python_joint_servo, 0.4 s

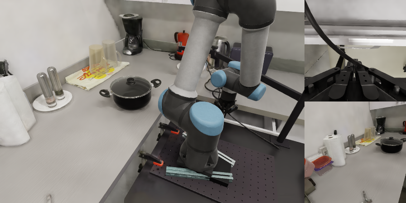R joints -297 -72 138 -150 -94 -26, 378 -56 9, -13 -1 -99, 0 -100 1, 1. Camera -521 -38 675, 74 35 -58, 43 -91 0
arm.servo_j([-5.175, -1.250, 2.411, -2.621, -1.636, -0.457])
arm.gripper.move(0.001)

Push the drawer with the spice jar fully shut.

arm.servo_j([-5.231, -1.265, 2.432, -2.601, -1.652, -0.512])
arm.gripper.move(0.000)
